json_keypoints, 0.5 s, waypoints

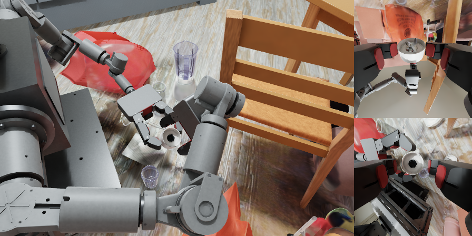R 434 -90 341, -14 52 -84, 23 -81 -53, 106. L 430 -67 300, 25 -96 -13, 97 24 7, 62. Camera 190 -667 1179, 27 60 -76, 91 -41 0
{"right": {"points": [451.2, -151.8, 442.1, 420.2, -38.5, 374.4, 448.7, -141.1, 307.0]}, "left": {"points": [400.3, 48.5, 315.6, 470.2, -56.6, 302.9, 390.6, -76.6, 297.0]}}

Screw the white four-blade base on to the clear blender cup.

{"right": {"points": [448.1, -151.2, 439.8, 416.9, -38.4, 371.4, 446.2, -141.2, 304.7]}, "left": {"points": [401.3, 35.2, 339.9, 465.3, -71.5, 326.7, 396.6, -88.4, 321.2]}}
